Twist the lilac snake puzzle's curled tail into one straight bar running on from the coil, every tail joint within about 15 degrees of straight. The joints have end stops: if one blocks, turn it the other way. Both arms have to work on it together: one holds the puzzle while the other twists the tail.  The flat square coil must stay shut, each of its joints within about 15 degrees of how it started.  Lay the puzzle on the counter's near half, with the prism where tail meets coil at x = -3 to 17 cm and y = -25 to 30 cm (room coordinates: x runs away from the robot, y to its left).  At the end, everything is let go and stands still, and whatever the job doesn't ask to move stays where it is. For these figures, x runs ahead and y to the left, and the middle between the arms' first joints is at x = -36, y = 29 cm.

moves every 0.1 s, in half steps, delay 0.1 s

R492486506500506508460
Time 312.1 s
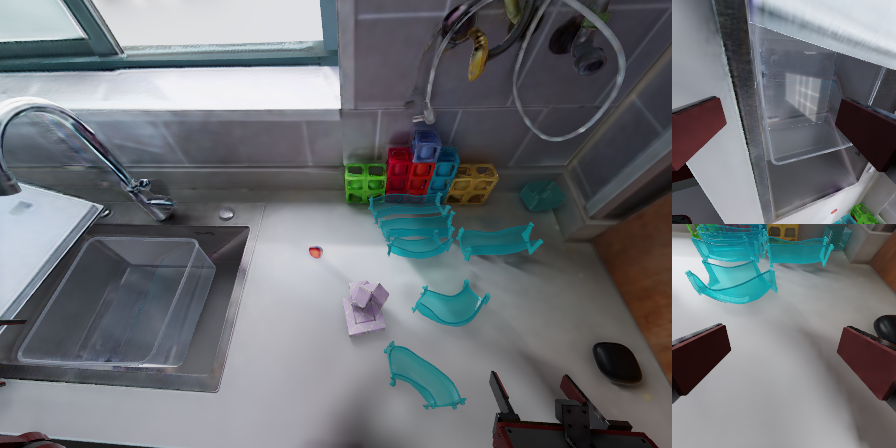C557 R563625258507561579600496495092e571647167 L351624269502595530507470595091e387620231

R485468515501514516460
R477468519499518524478
R473468524500520528490
R469472526498526532500
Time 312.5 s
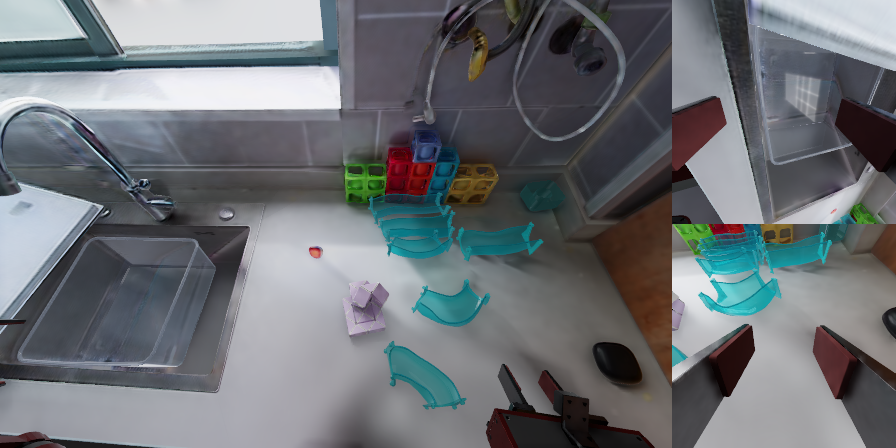C557 R559620261506564576598512482047e563646181 L351624269502595530507470595091e387620231

R466474528496528534500
R460476532494532538500
R458478534494536540500
R454480535492538542500
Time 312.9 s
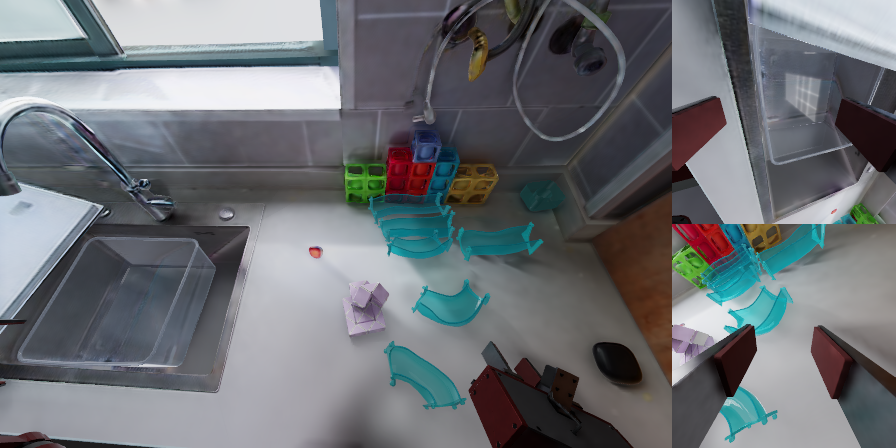C557 R553617266505569572586533461046e549642197 L351624269502595530507470595091e387620231

R454484537488540543500
R454488537486542543500
R452490537486546543500
R452492537484548541500
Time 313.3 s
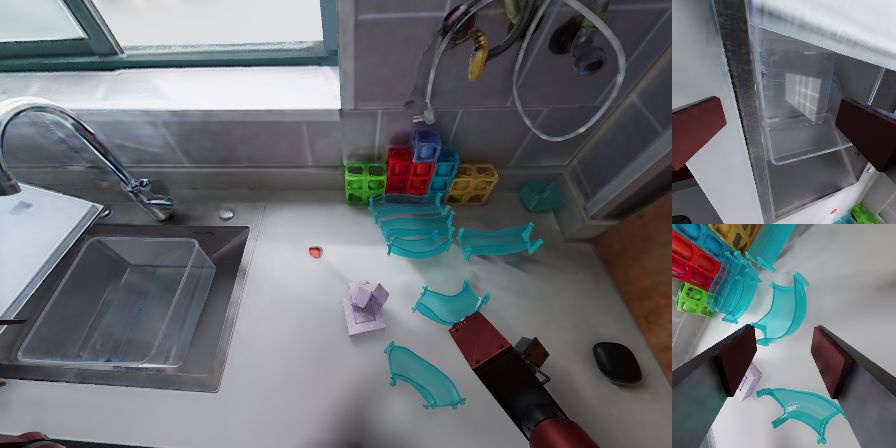C557 R543615273503578563554551434046e532633210 L351624269502595530507470595091e387620231

R450494537482548541500
R452496537482548537500
R454498537482550535500
R458500534482548531500
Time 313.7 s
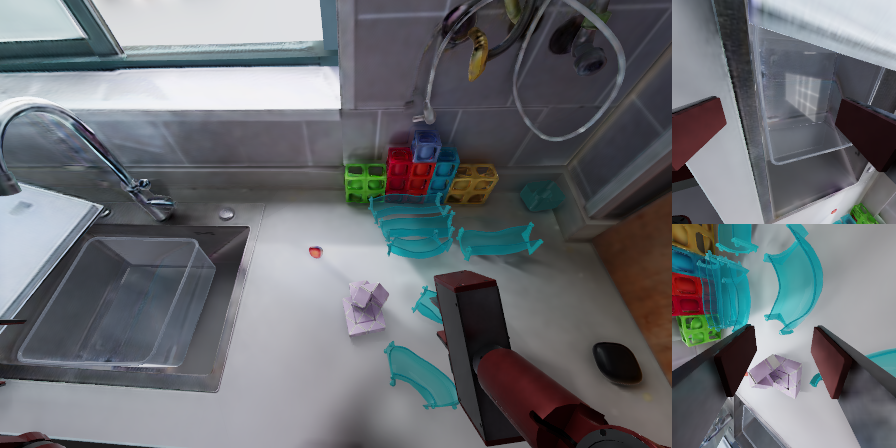C557 R532615280500587550510550414046e516623217 L351624269502595530507470595091e387620231

R458500532479546527500
R462500530481544523500
R466500528483540521500
R469500526485536517500
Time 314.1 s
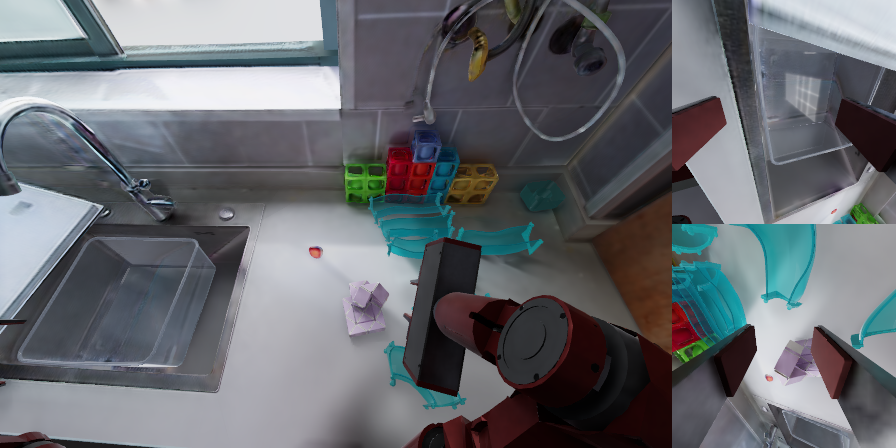C557 R522616287496594535466532411046e504611222 L351624269502595530507470595091e387620231

R475498523487534515500
R479498519489528511500
R483498517488522509500
R493498510494512504500
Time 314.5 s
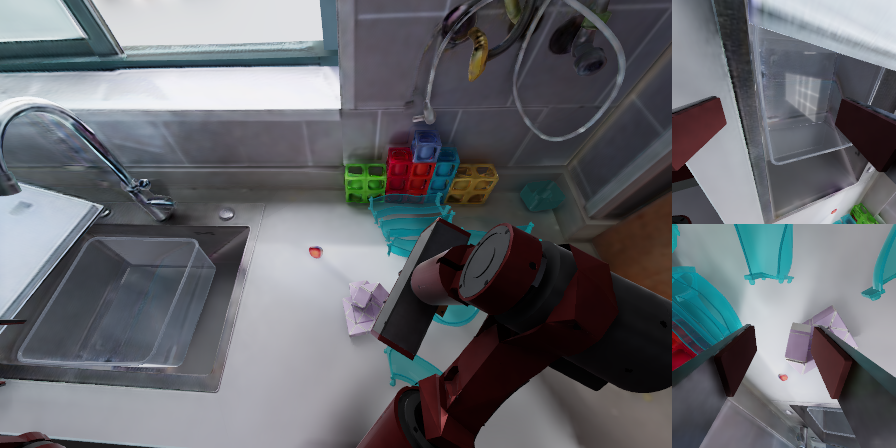C557 R518617290494596527447520418046e500605224 L351624269502595530507470595091e387620231

R500496506
R504496504
R504498502
R504498502
R504498504
R502498502
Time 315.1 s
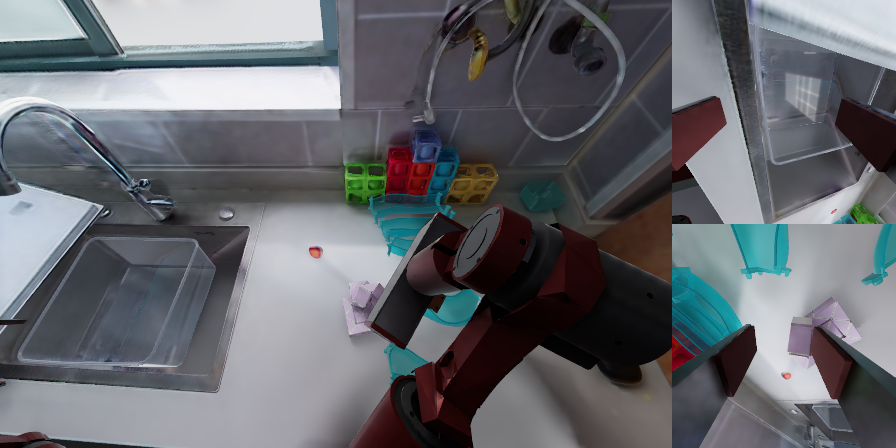C557 R517616291493596526444518419046e500603225 L351624269502595530507470595091e387620231

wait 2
R500502500498502498500
R498506498494502498500
R496510496488500499500
R494514496484500497500
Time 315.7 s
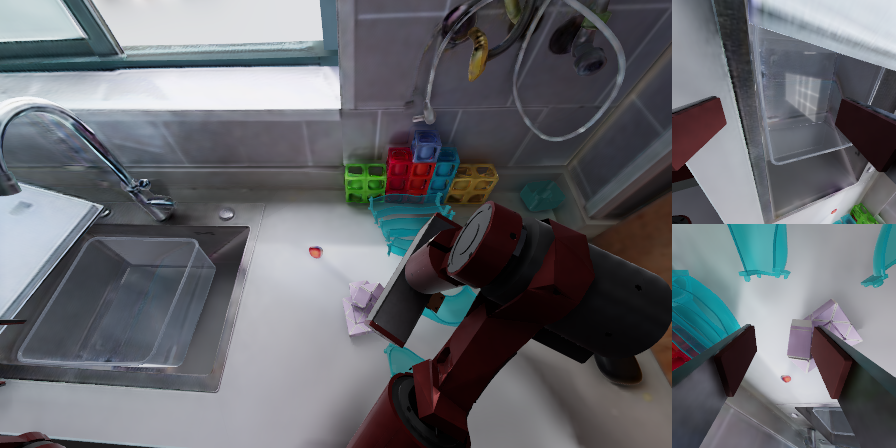C557 R517618291494597523444516419046e500603226 L351624269502595530507470595091e387620231

R492518496482502495500
R492522494480502495500
R488524495476502495500
R486524497474502495500
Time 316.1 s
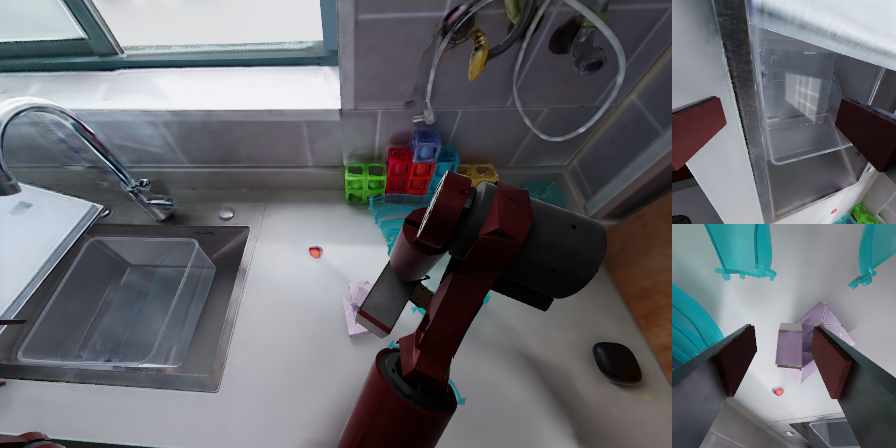C557 R514622290497600509444506418046e501601228 L351624269502595530507470595091e387620231

R490522501484502497500e515498511
R494522502e510510501
R496520502
R496518502
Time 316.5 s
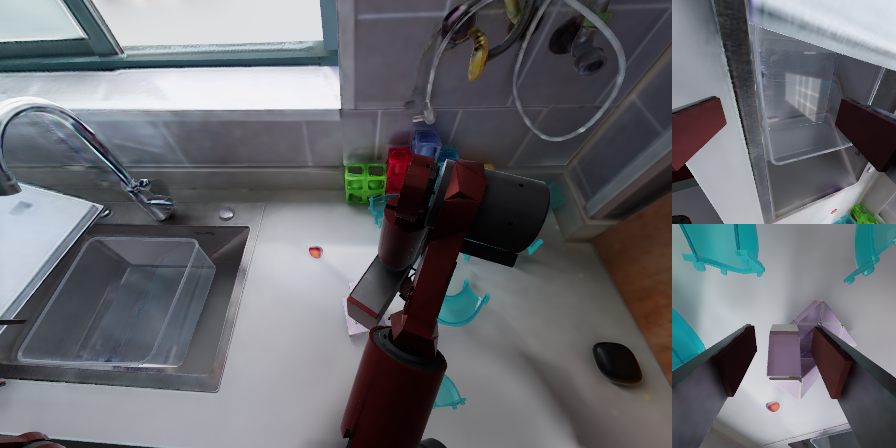C557 R513626290499600499442499418046e502600230 L351624269502595530507470595091e387620231

R498512500
R498508500
R498504500500500498460
R500502500500500498460
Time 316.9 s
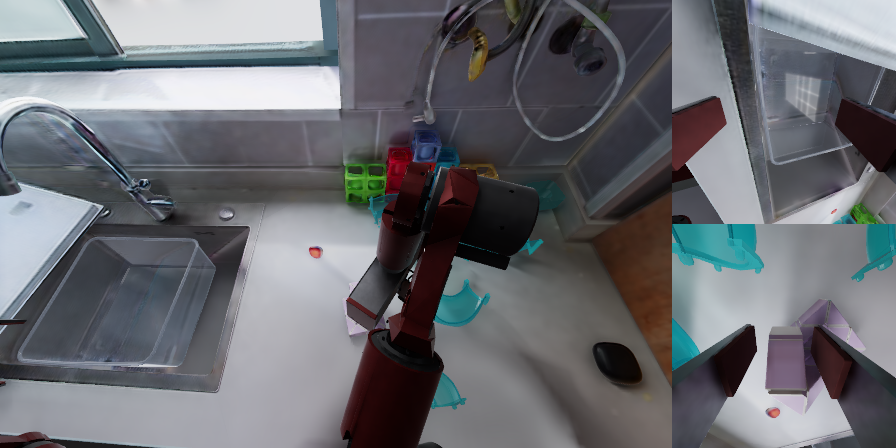C557 R513628290499600499442499418024e502601229 L351624269502595530507470595091e387620231

R500502500500500500477
R500500500500500500477
R500500500500500500477
hold
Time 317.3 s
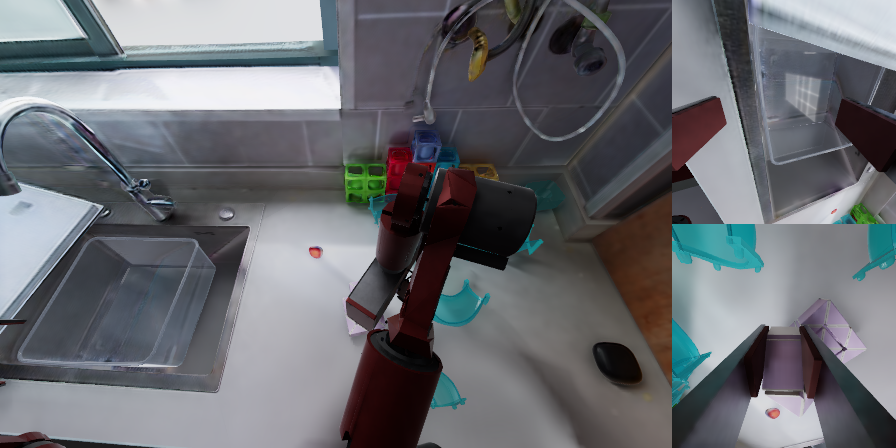C557 R513628290499600500442499418024e502601229 L351624269502595530507470595091e388619231

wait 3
R500494500 L507492518510500495500
R500488500 L514484535520498491500
R490478507510496505490 L521478547527498486500
R483468515523490511490 L525476553531498486500e552474491
R475468521531484512490 L527472559537500486500e557478483
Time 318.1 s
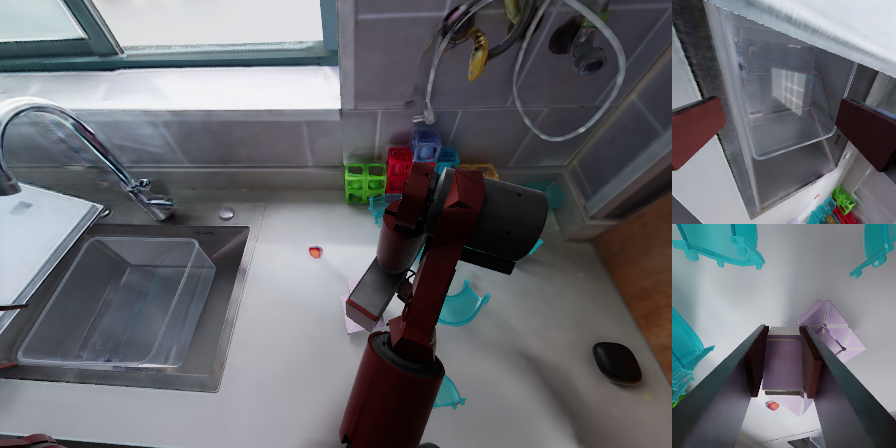C557 R511624292495600507445504417024e501601228 L354620278509588547503453588091e393617230

R471472524537482512490 L532468562543502484500
R465470524545478512490 L535466560547506485500
R461466526549474509490 L539466556551510485500
R458462528554470503490e487548449 L543466546555514487500
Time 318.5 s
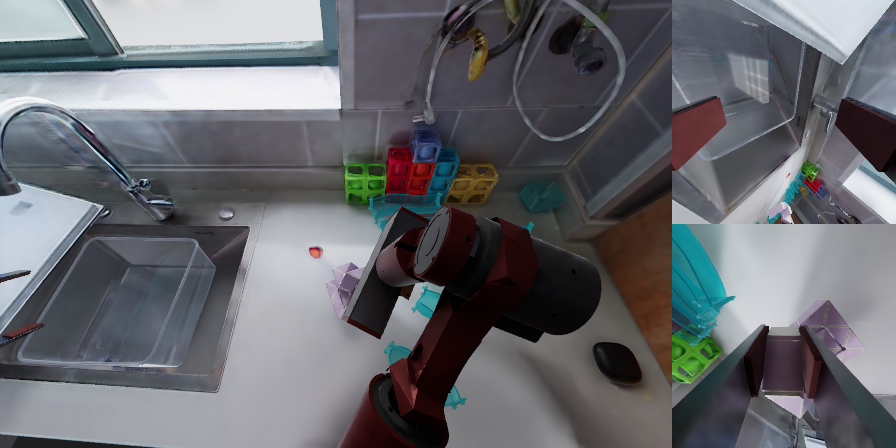C557 R505618297485593533456524413024e497606222 L360613290519568571500428569091e402616224

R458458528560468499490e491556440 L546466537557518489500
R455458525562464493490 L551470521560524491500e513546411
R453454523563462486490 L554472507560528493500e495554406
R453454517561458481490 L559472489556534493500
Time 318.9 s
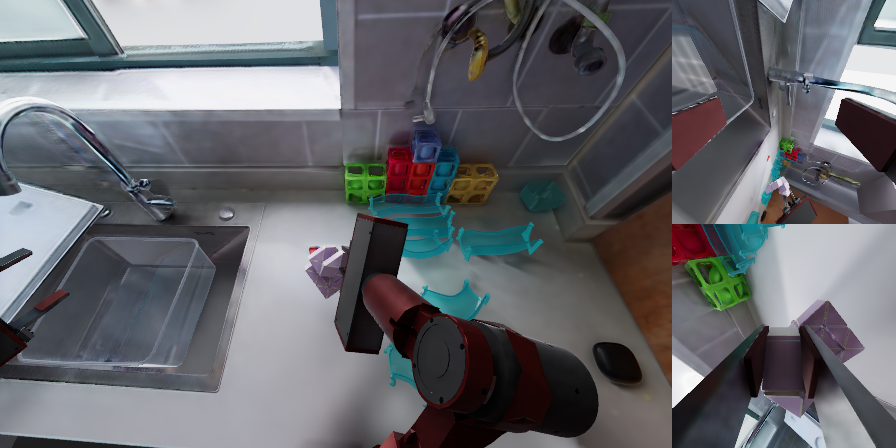C557 R494607304473567569484567428024e497618209 L373604297538524589502403525091e403627205

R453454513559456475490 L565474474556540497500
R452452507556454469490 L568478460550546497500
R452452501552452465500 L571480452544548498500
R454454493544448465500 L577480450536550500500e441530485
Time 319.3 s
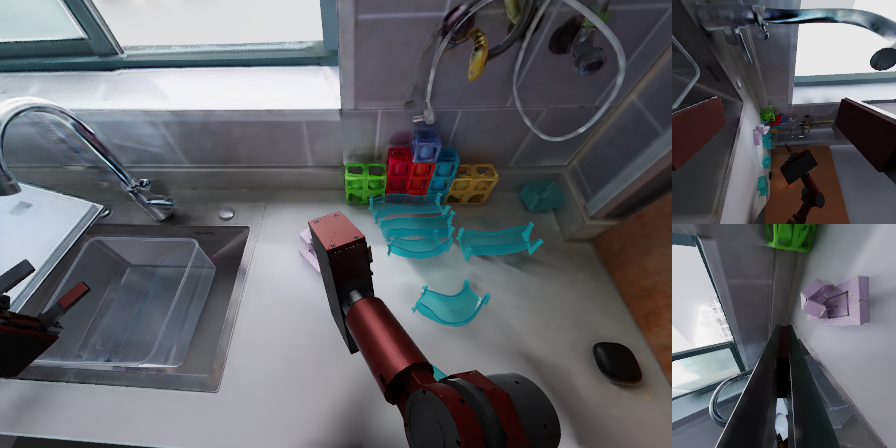C557 R484597306458543580522590464000e503628202 L388598290566491574503401486091e393638191

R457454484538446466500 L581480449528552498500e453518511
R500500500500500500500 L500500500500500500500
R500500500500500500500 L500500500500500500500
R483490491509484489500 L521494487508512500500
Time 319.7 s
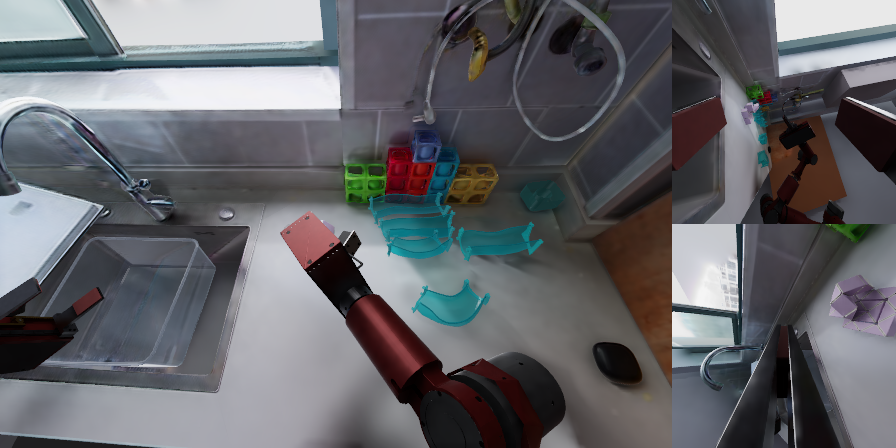C557 R478593304448538576538590480000e511630205 L396596286578485561499403477091e387641189

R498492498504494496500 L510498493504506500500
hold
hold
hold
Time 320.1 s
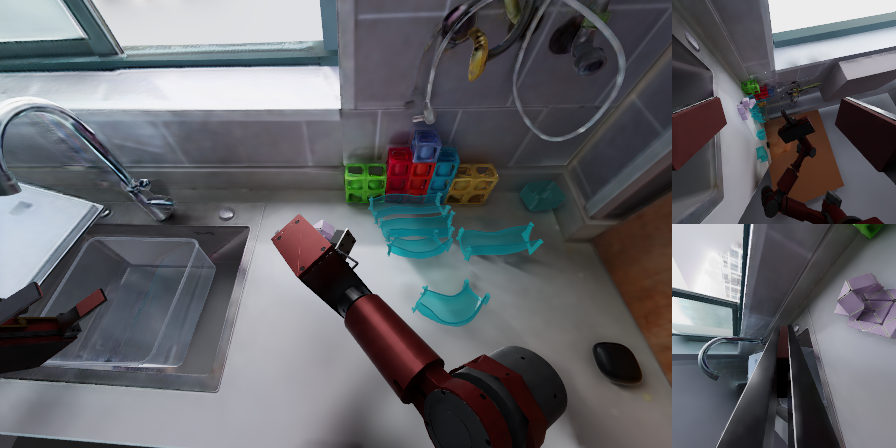C557 R479591304447538576541590484000e512630207 L397596285579484559499403475091e386642190

R506510508490502507540
R511518515479502513540
R517526521467504518526
R519532525459506520506
R524536529453508521500
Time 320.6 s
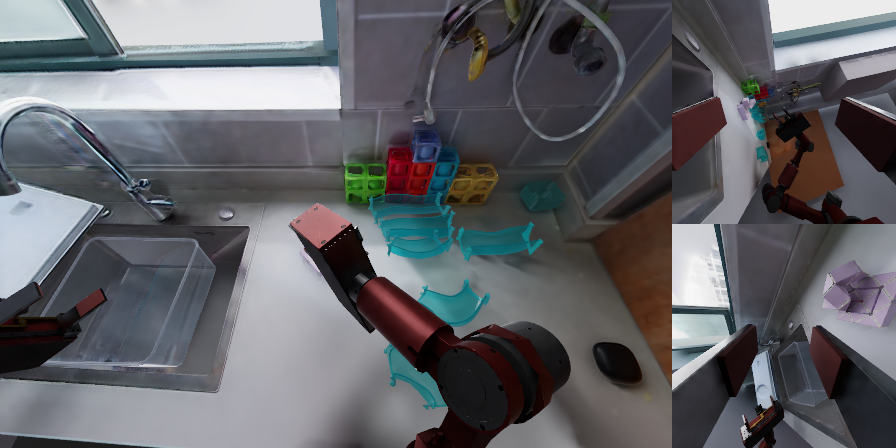C557 R481597307445546569531589465045e512626211 L397596285579484559499403475091e386642190

R526540533447510523500
R528542534443512521500
R528544534441516519500
R530542534443518515500
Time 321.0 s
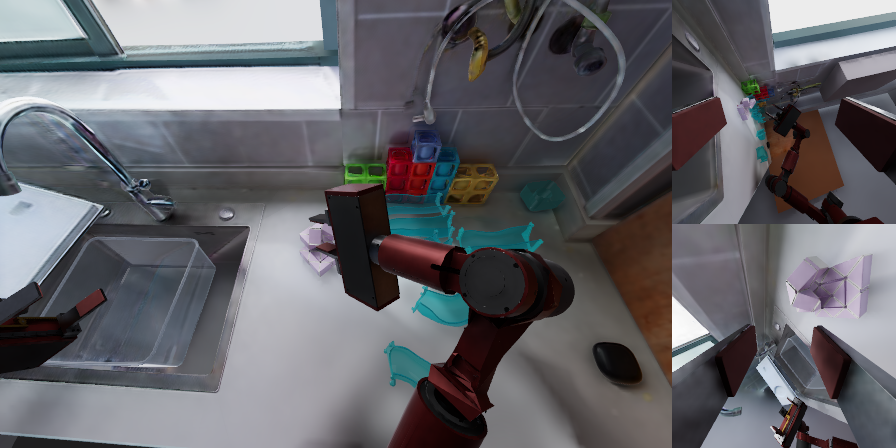C557 R487608314441564549510566426046e514615224 L397596285579484559499403475091e386642190

R528540534445518513500
R526536531452518509500
R526532527456516506500
R517526521464514504500
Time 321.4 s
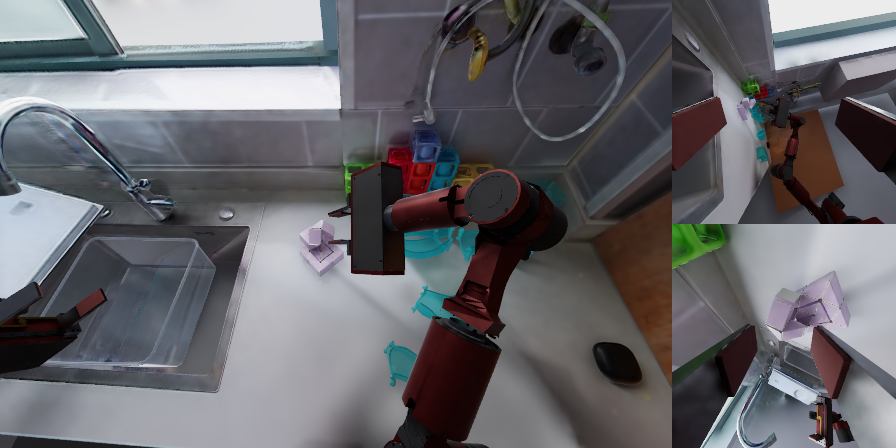C557 R492616321441575530494534406046e519605234 L397596285579484559499403475091e386642190

R517520519470512502500
R509510510486506501500
R504500504
hold
